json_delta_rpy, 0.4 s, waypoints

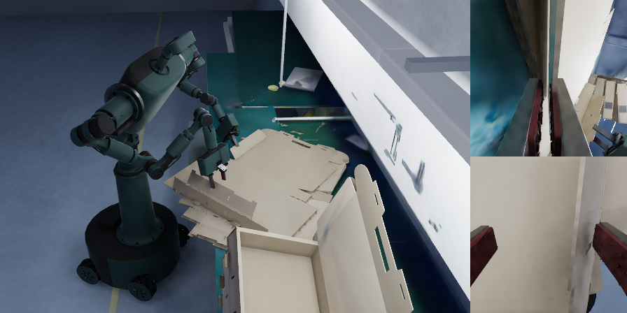R 339 -100 134, 18 -8 -98, -31 -95 2, 63. L 273 304 53, 66 -57 -49, 49 -16 86, 4. Camera 910 -1477 1277, -28 78 -56, 94 34 0

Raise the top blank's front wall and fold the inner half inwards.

{"right": {"position": {"x": 15.1, "y": 8.0, "z": -10.1}, "rotation": {"roll": 0.2, "pitch": 0.1, "yaw": -0.3}, "grip": 0.76}, "left": {"position": {"x": -0.1, "y": -0.3, "z": 0.2}, "rotation": {"roll": -0.3, "pitch": 0.5, "yaw": 0.0}, "grip": 0.00}}
